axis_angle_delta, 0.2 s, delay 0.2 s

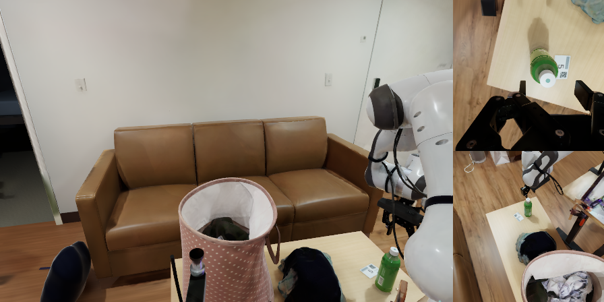R 460 314 275, -1 -2 -100, -3 100 -2, 68. Camera -488 -64 953, 43 82 -37, 89 -46 0

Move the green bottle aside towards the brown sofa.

position: 1.2 0.7 -1.6; rotation: 0.45 -0.02 -0.89 2.3
